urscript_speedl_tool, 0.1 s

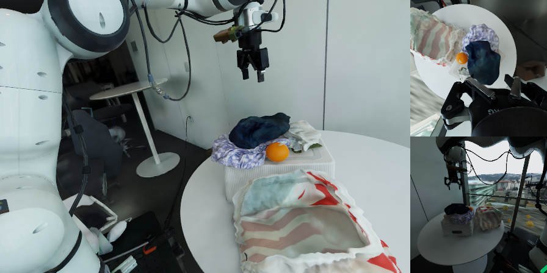R 145 138 730, -2 100 2, -36 -3 93, 88. Camera 556, -8 40 92, 98 20 0

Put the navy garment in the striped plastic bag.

speedl(in_tool([-0.016, 0.020, -0.001, 0.00, -0.02, 0.05]), a=5)
rq_move(0)
